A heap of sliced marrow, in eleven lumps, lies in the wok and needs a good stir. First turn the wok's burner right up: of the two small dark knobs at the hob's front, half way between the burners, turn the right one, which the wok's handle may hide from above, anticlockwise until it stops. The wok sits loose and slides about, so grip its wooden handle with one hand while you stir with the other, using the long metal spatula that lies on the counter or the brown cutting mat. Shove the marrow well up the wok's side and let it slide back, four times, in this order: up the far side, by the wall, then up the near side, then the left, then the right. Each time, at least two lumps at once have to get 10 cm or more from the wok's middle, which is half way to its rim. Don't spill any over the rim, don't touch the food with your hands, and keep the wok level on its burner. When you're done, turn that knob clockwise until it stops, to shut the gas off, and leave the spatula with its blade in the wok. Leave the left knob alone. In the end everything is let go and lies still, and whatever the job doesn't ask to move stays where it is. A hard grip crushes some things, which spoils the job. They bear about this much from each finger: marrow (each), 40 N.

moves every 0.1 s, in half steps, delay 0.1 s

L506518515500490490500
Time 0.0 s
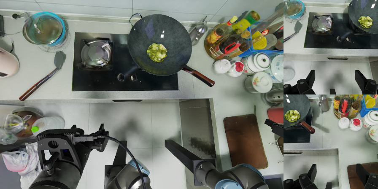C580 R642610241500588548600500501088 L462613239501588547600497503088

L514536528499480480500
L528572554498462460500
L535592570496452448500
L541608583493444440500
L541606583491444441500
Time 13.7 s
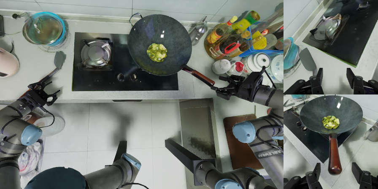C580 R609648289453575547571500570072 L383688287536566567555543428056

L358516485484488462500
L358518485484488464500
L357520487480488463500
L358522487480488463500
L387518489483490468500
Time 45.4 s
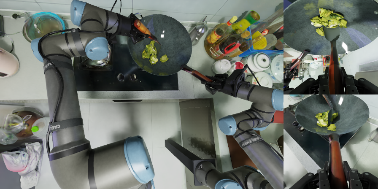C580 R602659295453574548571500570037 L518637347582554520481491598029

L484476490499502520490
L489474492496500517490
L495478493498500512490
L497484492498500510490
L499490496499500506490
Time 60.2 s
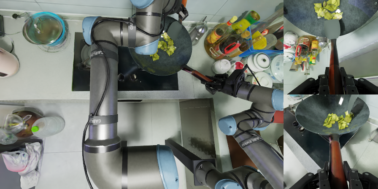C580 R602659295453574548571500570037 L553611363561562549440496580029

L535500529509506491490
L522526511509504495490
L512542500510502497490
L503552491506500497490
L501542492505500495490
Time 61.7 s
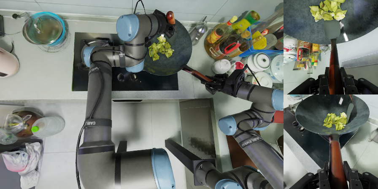C580 R602659295453574548571500570037 L547630357567552552442493581029

L458524462496500501490
L470512474494500503490
L511478508486496512490
L539452533481494519490
L554426536479484519490
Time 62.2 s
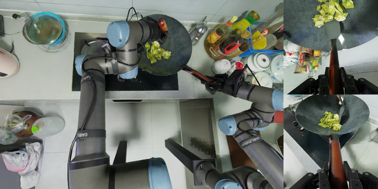C580 R602659295453574548571500570037 L540632352564558550441496581029

L539430520482478517490
L504442483487470510490
L477448457493468507490
L452474422496470503490
L444486411498476502490
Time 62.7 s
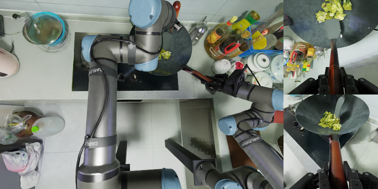C580 R602659295453574548571500570037 L543617351547570554427497568029

L451500418498484500490
L460500437498490500490
L481504466
L490504485
hold
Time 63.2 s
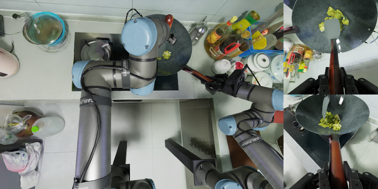C580 R602659295453574548571500570037 L534616336541570558420497560029

L500506500
L500506500
L500504500
L500504500
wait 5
L485506480504502497490
L470510460507504495490
L440512426513506490490
L425510406518510487490
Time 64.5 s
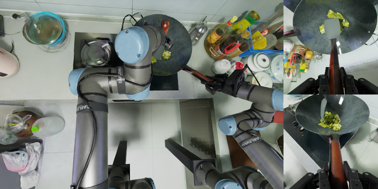C580 R602659295453574548571500570037 L531618332544568559421498562028

L416528397524508482490
L421540403529506479490
L439556420529500477490
L456560436531500479490
L478562459528498482490
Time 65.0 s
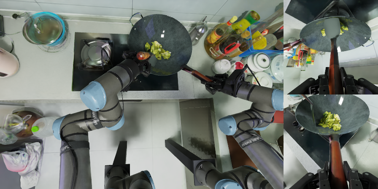C580 R602659295453574548571500570037 L514628311555548568424497564028

L486562472528498484490
L497558482524496486490
L500556486522496487490
L504552489520496487490
L507552491522494487490
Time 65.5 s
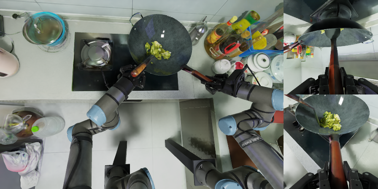C580 R602659295453574548571500570037 L512641305558526577422493562029

L513552492523494489490
L515554494523492489490
L519554495524492486490
L521554495526490484490
L517546491524492486490
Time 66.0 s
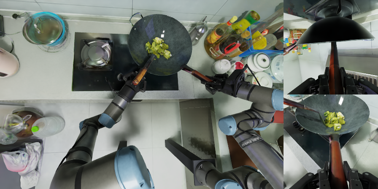C580 R602659295453574548571500570037 L515653303555505583417490555028

L508536489521494489490
L498524488517498491490
L496520488515500492490
L495514491511500492490
L497512492507500495490
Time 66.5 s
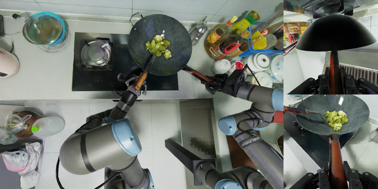C580 R602659295453574548571500570037 L516661300552488584415489551028

L498506498
hold
hold
hold
hold
R500500500500500500535 L500498500500500500534
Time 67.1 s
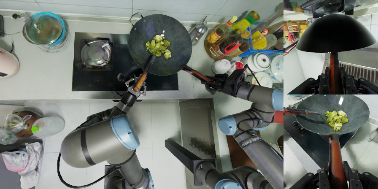C580 R602659295453574548571500570037 L516662300552485584415489551028

R500500500500500500535 L500498500500500500534
R500500500500500500535 L500498500500500500534
R502500502500500500528 L500498500500500500525
R502500502500500500515 L500498500500500500512
hold
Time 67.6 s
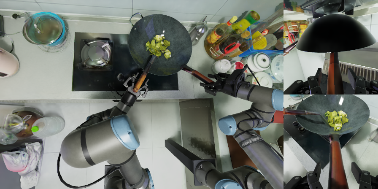C580 R602659295453574548571500570071 L516662300552485584415489551062

hold
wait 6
R505492493 L495506493
R512482486 L490510485
R522460474 L482520472498498500500
R531446467 L477526467496496499500
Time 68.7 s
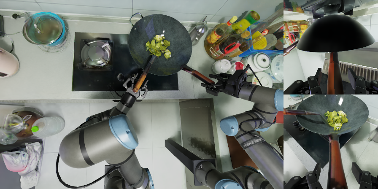C580 R604657294453574548571500570072 L515663298552485584415489551062

R537432462 L476540475488486498500
R539426462 L480546487479478497500
R538420460 L486558504465464499500
R540416458 L490560512460456500500
R533430465 L495558519458450502500
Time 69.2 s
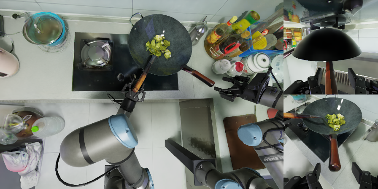C580 R611643286453574547571500570072 L510671295540495591408497540062

R524444472 L495552519460450502500
R512472486 L496546517462450502500
R505486493 L496544515464450501500
L496544515466448501495
L496546517465446499495
